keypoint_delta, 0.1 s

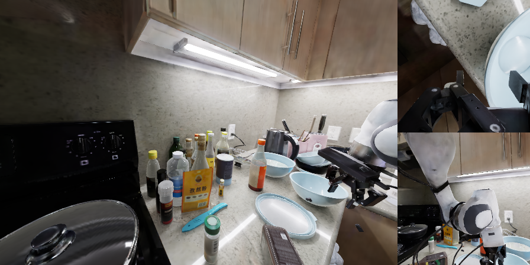R 518 309 389, -1 98 19, -5 -19 98, 59. Camera 393, 1 21 98, 100 -3 0

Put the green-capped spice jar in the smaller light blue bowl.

R490443489491501491488501500
